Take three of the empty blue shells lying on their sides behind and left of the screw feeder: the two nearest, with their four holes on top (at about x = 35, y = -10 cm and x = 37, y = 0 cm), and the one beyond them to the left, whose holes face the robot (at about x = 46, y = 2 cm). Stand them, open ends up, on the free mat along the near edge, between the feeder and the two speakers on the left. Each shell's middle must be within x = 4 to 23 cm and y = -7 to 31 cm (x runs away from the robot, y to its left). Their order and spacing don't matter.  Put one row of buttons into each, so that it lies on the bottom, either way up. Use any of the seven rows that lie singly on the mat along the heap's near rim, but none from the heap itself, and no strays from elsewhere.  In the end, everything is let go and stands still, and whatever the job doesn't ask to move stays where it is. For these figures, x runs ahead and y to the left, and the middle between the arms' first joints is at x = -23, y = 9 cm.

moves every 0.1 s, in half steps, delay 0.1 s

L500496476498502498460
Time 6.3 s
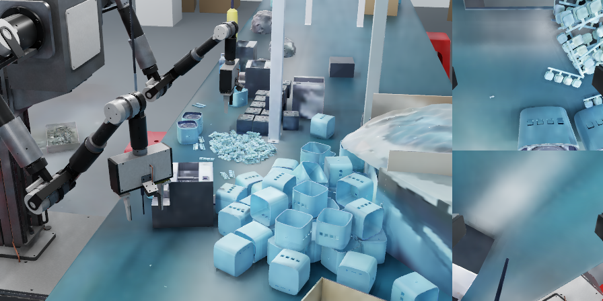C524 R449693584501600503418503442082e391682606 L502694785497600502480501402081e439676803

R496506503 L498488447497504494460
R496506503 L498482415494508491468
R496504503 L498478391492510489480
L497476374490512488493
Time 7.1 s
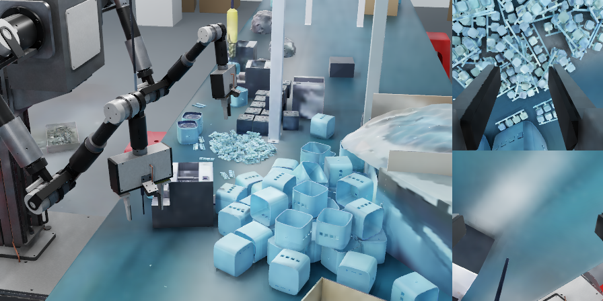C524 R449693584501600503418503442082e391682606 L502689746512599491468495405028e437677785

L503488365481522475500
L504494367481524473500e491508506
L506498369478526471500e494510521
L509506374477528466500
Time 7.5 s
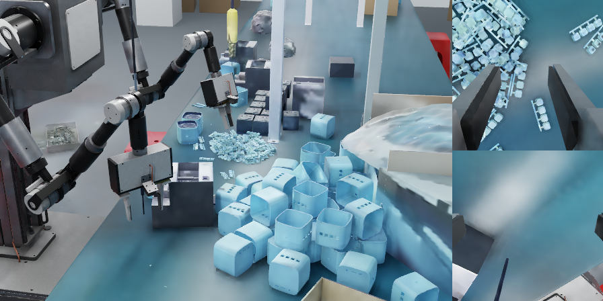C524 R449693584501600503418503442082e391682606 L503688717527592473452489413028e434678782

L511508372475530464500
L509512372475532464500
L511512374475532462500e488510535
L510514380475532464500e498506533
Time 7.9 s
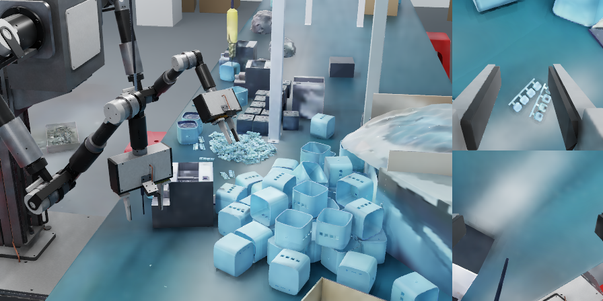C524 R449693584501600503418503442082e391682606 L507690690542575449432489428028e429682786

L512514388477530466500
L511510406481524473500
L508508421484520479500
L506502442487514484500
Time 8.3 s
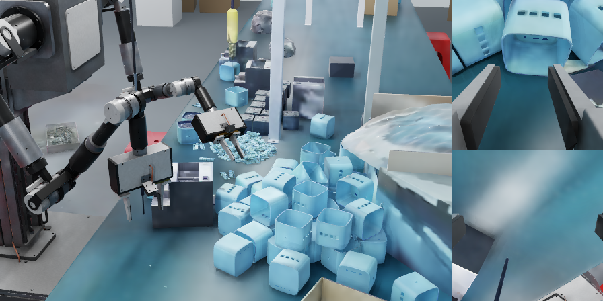C524 R449693584501600503418503442082e391682606 L510694668545555429417496445028e428682790

L502498457492510487500
L502494477497506492500
L501494492
L499490496
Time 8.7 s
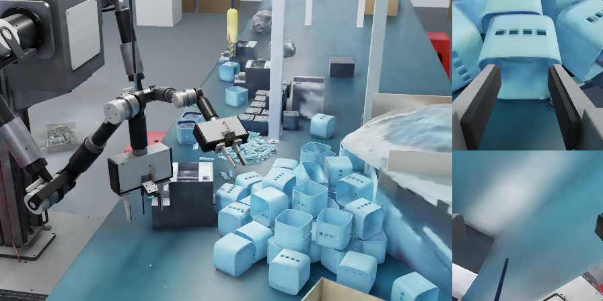C524 R449693584501600503418503442082e391682606 L510695661544548424414500450028e429682790

L499490496
L499490494
L499492494
L499494496
L500496498
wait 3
L492514491
L482532481
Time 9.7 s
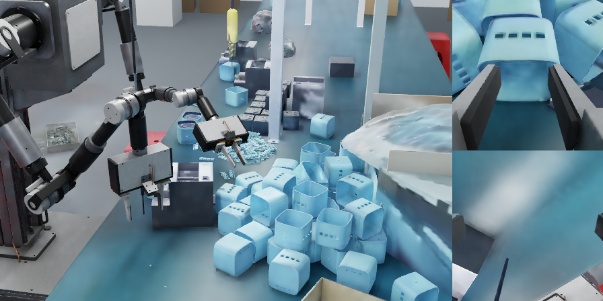C524 R449693584501600503418503442082e391682606 L510694661544547424413500450028e429682790

L478550468
L476558460498502500500
L492548457e501496473
L510538457
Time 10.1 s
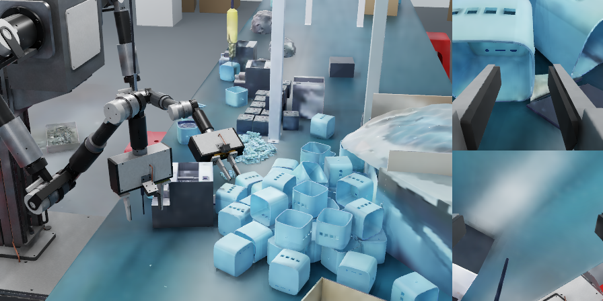C524 R449693584501600503418503442082e391682606 L506704654543547423413500451028e425683785

L516522466
L513512473
L508506486
L501500496e510496500
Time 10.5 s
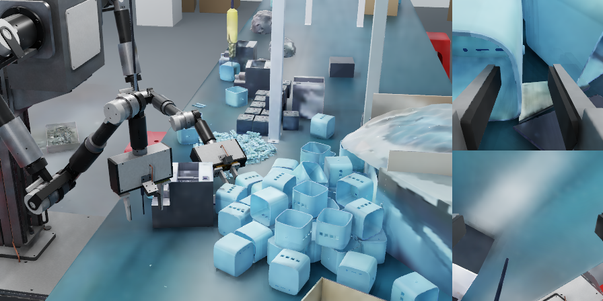C524 R449693584501600503418503442082e391682606 L509709647543547423413500451028e427681780

Le509498504
hold
hold
hold
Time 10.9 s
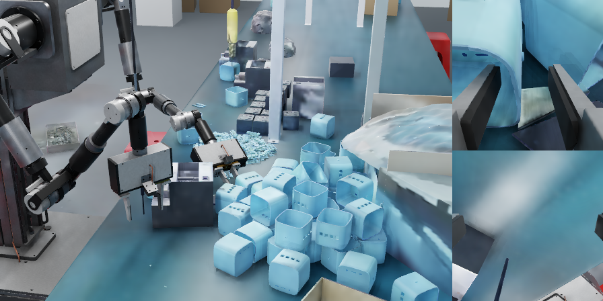C524 R449693584501600503418503442082e391682606 L509709647543547423413500451028e428681780

L500502500500500500473
L500500500500500500473
hold
hold
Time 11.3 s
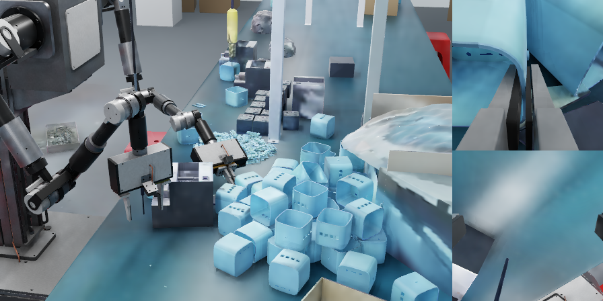C524 R449693584501600503418503442082e391682606 L509709647543547423413500451002e428681780

hold
hold
L499478504
L496456509
L494432513
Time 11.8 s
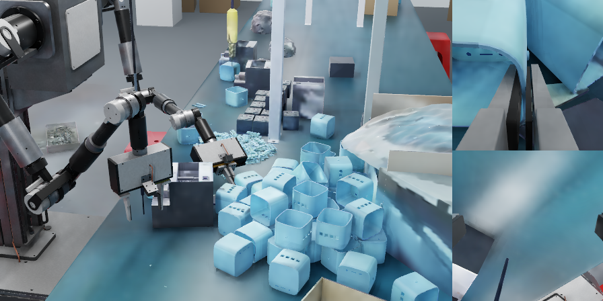C524 R449693584501600503418503442082e391682606 L509706648543547423413500451002e429681781

L493416516
L492424514
L494438511
L497468505e515494505
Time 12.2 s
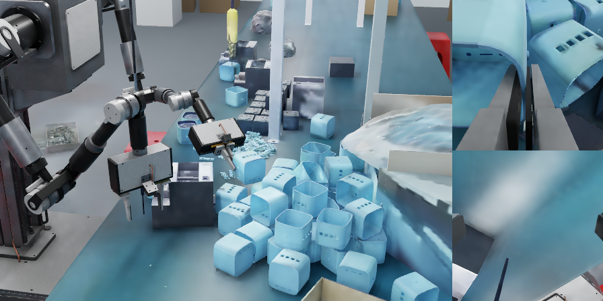C524 R449693584501600503418503442082e391682606 L507691651543547423413500451002e431680783

L500490500
hold
hold
hold
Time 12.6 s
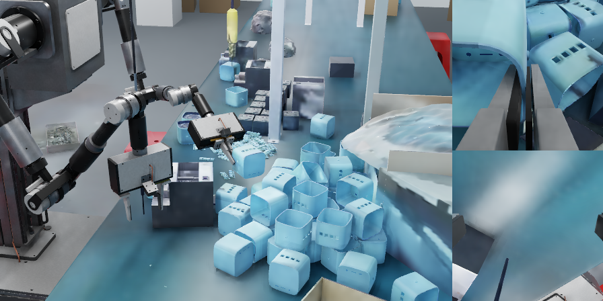C524 R449693584501600503418503442082e391682606 L507688651543547423413500451002e432679783

L488498512508496509499
L476496527513492518499
L461488542520486529499
L451484554525480536499
L443476557526478540499
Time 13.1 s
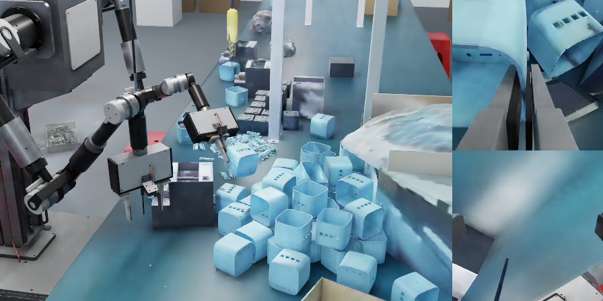C524 R449693584501600503418503442082e391682606 L501689659540564435418492443002e433678779

L438478562528476544499
L437480565531474545499e538464452
L436480563531476545499e547458459
L441484566530476543499
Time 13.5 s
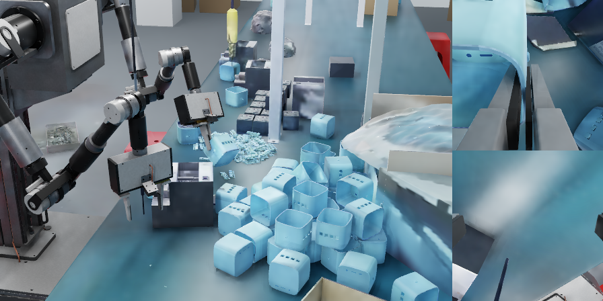C524 R449693584501600503418503442082e391682606 L487686673523588458435482426002e436673768

L441484564530474543499
L437492565531476545499e523468469
L436494563529476546499e525472483
L442498570533476545499
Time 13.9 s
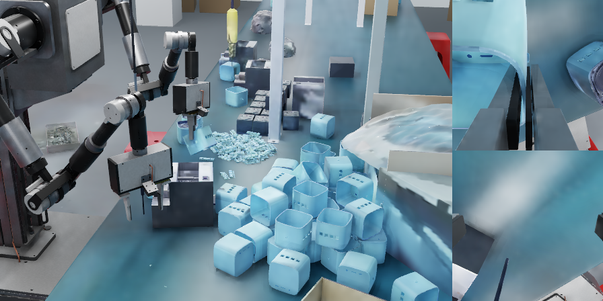C524 R449693584501600503418503442082e391682606 L472684688496598483457483411002e440667760

L439500568533474545499
L437506565531474545499e492500491
L435514565529476546499e493508507
L460548548522484531499
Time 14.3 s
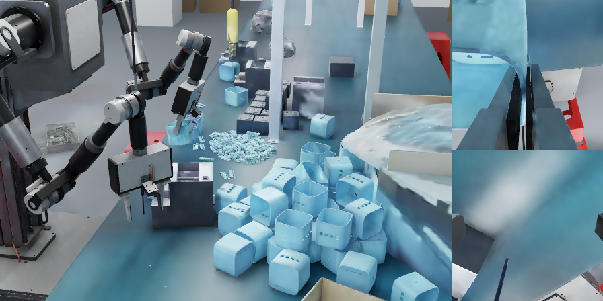C524 R449693584501600503418503442082e391682606 L459684703465593502478494403002e439666757

L476578525512490518499
L488576514505496507499e508522551
L497566505e522512555
L503550508
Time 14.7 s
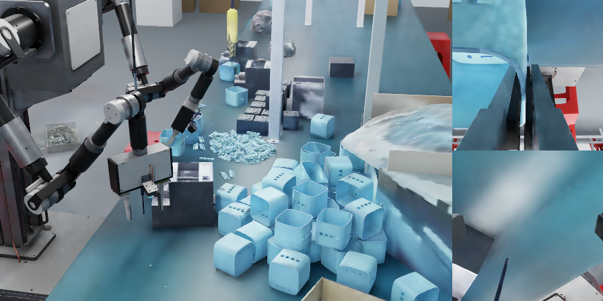C524 R449693584501600503418503442082e391682606 L454698708453588507485500401002e438670764

L501536506
L498522502e521498527
L498514500e528492529
L505508505
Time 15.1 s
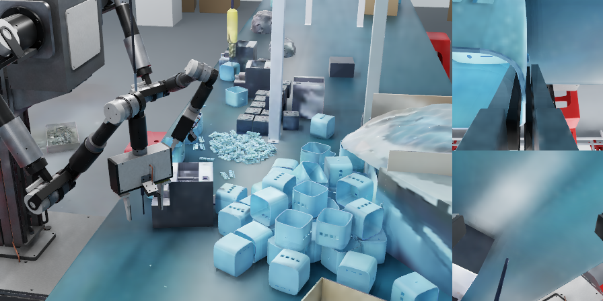C524 R449693584501600503418503442082e391682606 L454705708453588507485500401002e441671770

L502502502
hold
hold
hold
L500500500500500500529
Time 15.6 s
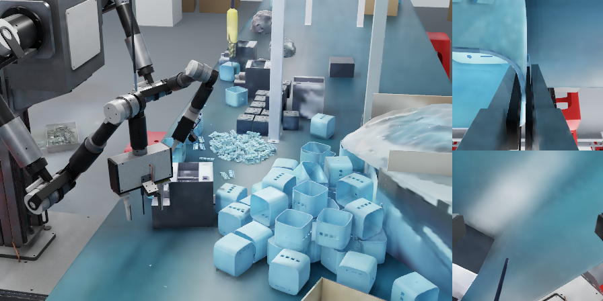C524 R449693584501600503418503442082e391682606 L454705708454588507485500401002e443670771

L500500500500500500529
L500500500500500500511
hold
hold
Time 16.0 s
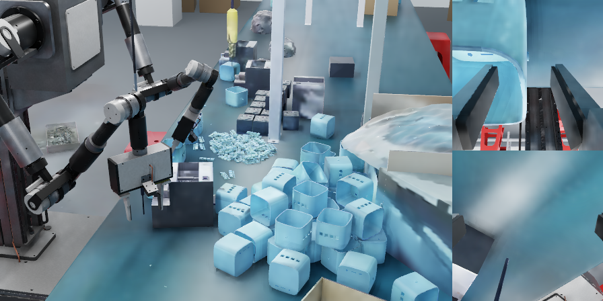C524 R449693584501600503418503442082e391682606 L454705708454588507485500401030e443670771

hold
L502476500
L506454499
L514424489497502494500
L523404481494504489500e551456489
L540436452480514471500e561454509
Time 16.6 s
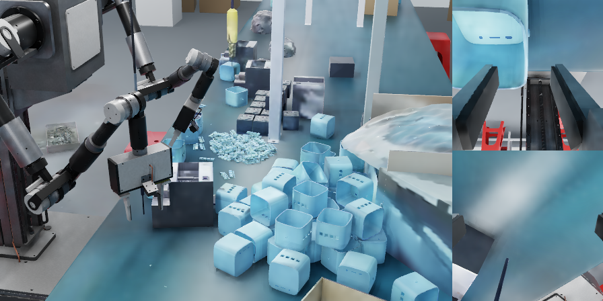C524 R449693584501600503418503442082e391682606 L456694707455589507484500401030e446667769

L559478434471522453500
L558498428470524447500
L556502427470526447500
L556504427470526449500
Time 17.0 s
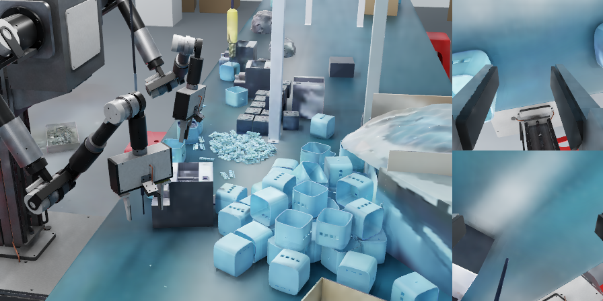C524 R449693584501600503418503442082e391682606 L467689692487599491467487406030e455661772

L556506427468524449500
L554508429468524449500
L552508429470524449500e460544526
L552508429470524449500e443556521
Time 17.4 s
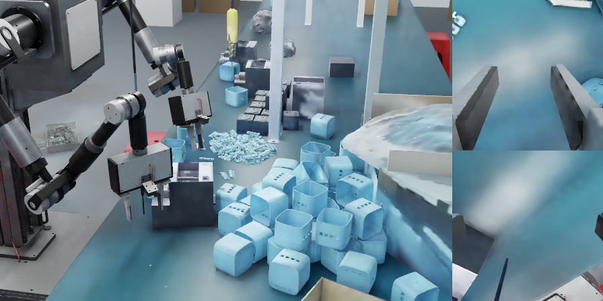C524 R449693584501600503418503442082e391682606 L481689676522591466445484418030e456662779

L545510425469524453500
L546510432473524452500
L546510439475522454500e442546527
L538510450479518463500e429550511
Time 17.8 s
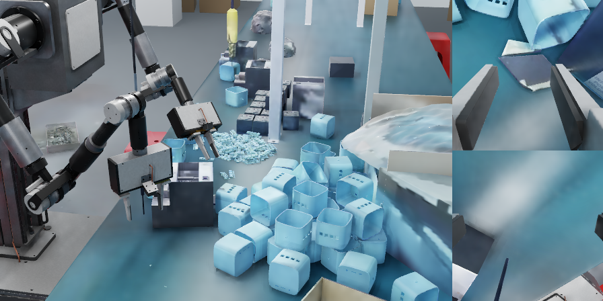C524 R449693584501600503418503442082e391682606 L492689659545567441426491434030e447671785

L529514458481512473500
L523508469486510478500
L515508481493506485500e453524490
L509504492497502492500e459520485
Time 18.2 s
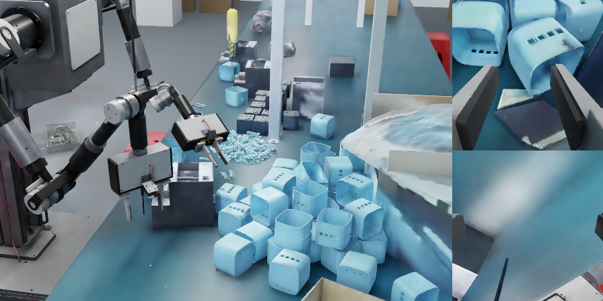C524 R449693584501600503418503442082e391682606 L498690651550549429419499442030e438677787

L500504498
hold
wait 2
L503522493
L506544487
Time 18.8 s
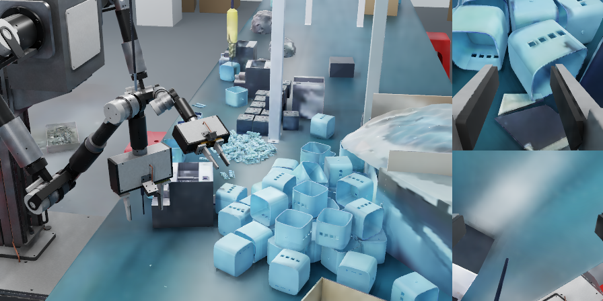C524 R449693584501600503418503442082e391682606 L498691650551547428418500443030e432680785

L510568480502496500500e446518463
L515578471e436518449
L515564463
L528542462
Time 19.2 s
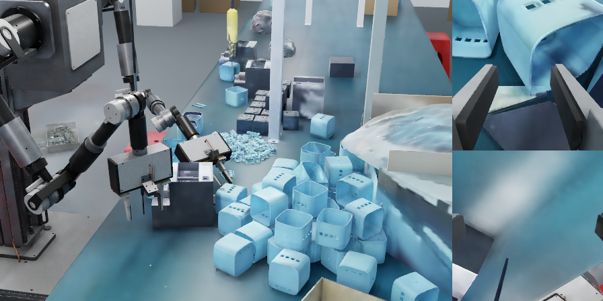C524 R449693584501600503418503442082e391682606 L501705645552548429419501441030e425682779

L535520471
L538510485
L538504497
L535502502
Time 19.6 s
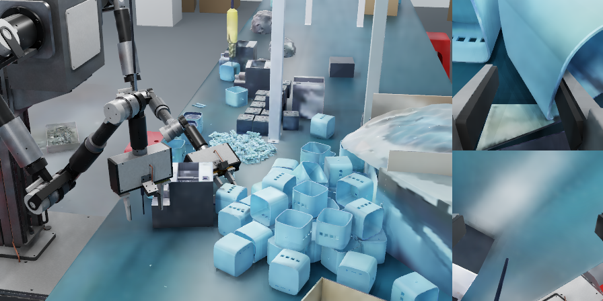C524 R449693584501600503418503442082e391682606 L508710640552548429419500441030e428679773

L519500503
L504500501
hold
hold
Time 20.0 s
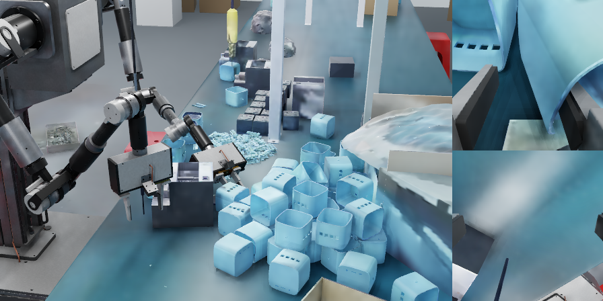C524 R449693584501600503418503442082e391682606 L511709640552548429419500441030e431678773

L500500500500500500470
L500500500500498500470
L500500500500500500494
hold
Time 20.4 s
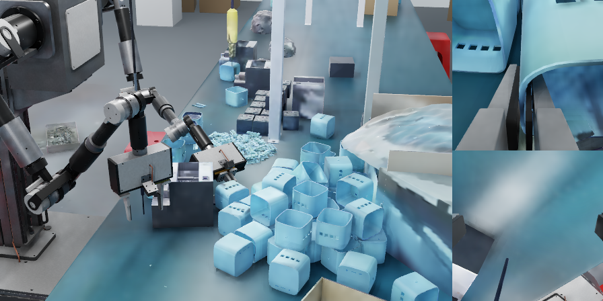C524 R449693584501600503418503442082e391682606 L511709640552547429419501441002e430678773

hold
hold
L507490493
L513480483498498500499
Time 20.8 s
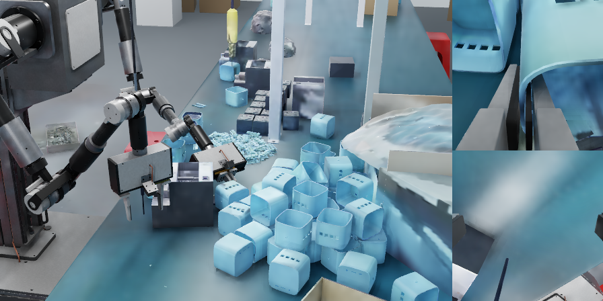C524 R449693584501600503418503442082e391682606 L511709640552548429419500441002e431678773

L508458490
L502440502
L502432512
L502432520
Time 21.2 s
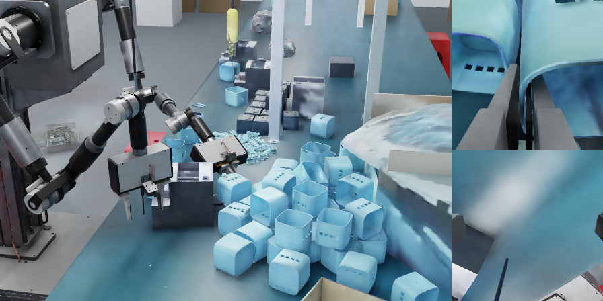C524 R449693584501600503418503442082e391682606 L513700639553548430420499440002e433676772

L502442520
L501452516
L502476510
L500492502
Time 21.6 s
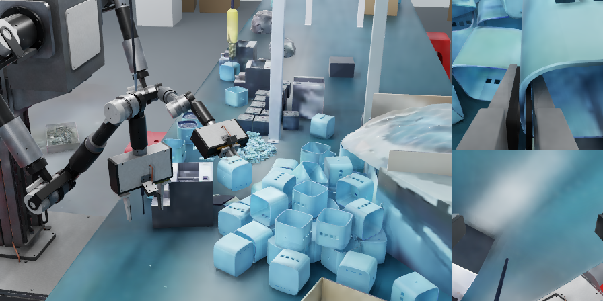C524 R449693584501600503418503442082e391682606 L513690643553547430420499440002e437675775

hold
hold
L504490520503498506499
L506484542506496509499
L487474563514490522499
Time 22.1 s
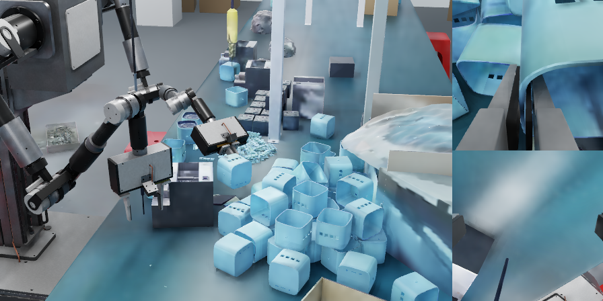C524 R449693584501600503418503442082e391682606 L513689646552550431421498439002e438675776

L466474580521486535499
L436472563522482541499e503486463
L414484551527478546499e496480434
L399486539528480550499
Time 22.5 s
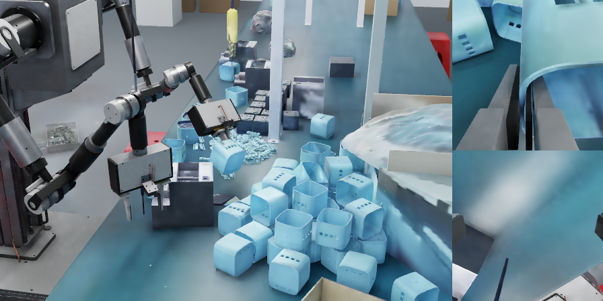C524 R449693584501600503418503442082e391682606 L503686662543574448431490428002e441672773

L401486539527480548499
L404490542527478548499
L407494546530478549499e518462452
L411498549530478549499e525464469
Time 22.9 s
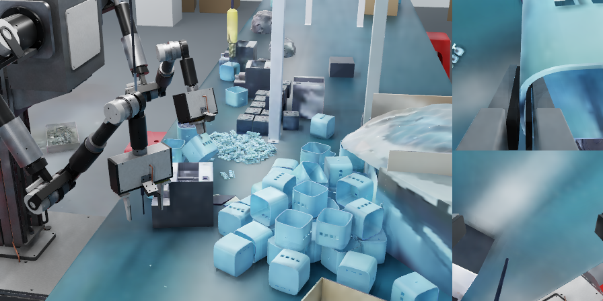C524 R449693584501600503418503442082e391682606 L481684672517595472449484415002e439667758

L419498558529478547499
L416502560528478550499
L416504562530478549499e513490502
L421510566529478547499e508500511
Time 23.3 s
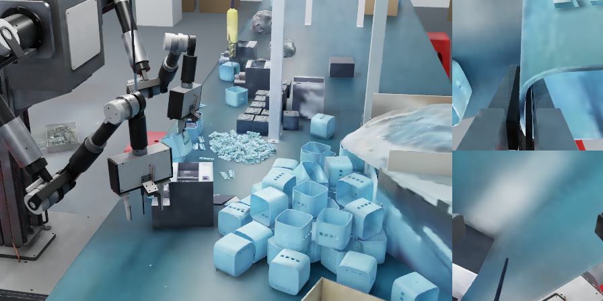C524 R449693584501600503418503442082e391682606 L462684684482598494470489405002e441662753

L421516568529480547499
L443548545521486535499
L468578522510492521499e500526543
L484578513506496509499e520518555
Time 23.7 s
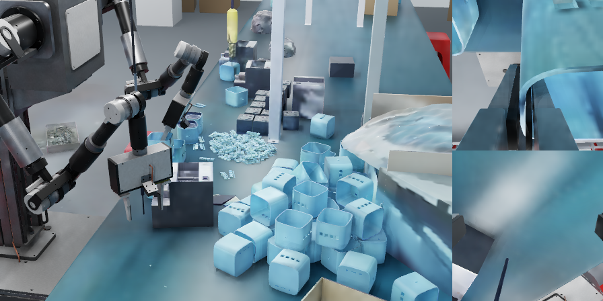C524 R449693584501600503418503442082e391682606 L448691695455589506484499401002e439665755

L500568510
L501550504
L498536502
L498522500e528494529
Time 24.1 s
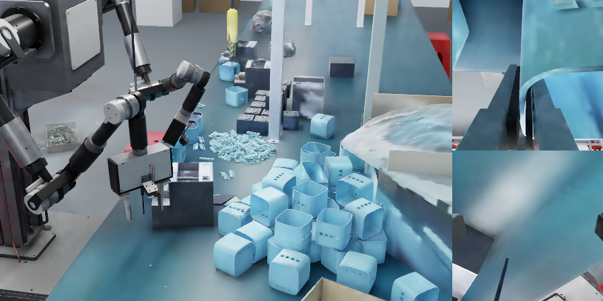C524 R449693584501600503418503442082e391682606 L447704696453588507486501401002e442667763

L500514500e536488530
L505508507
L502502502
hold
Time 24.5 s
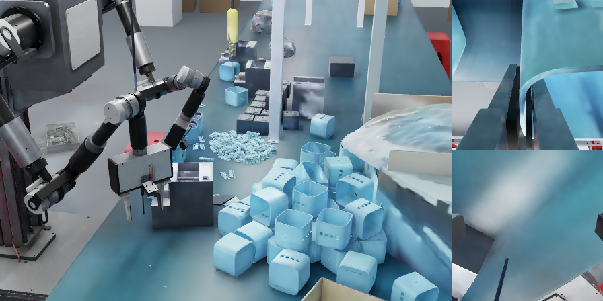C524 R449693584501600503418503442082e391682606 L447707697453588508486501401002e445667767

hold
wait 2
L500500500500500500533
L500500500500500500533
L500500500500500500514
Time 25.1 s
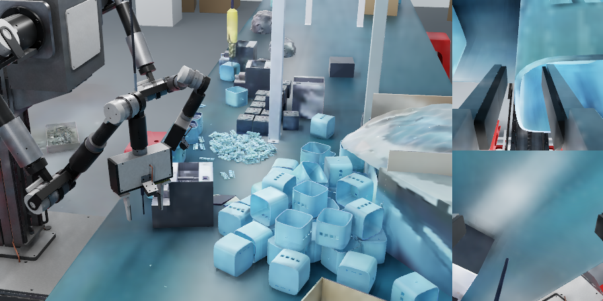C524 R449693584501600503418503442082e391682606 L448707697453588508486501401027e445667767

hold
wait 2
L502476500
L504454501
L517426493497500494500
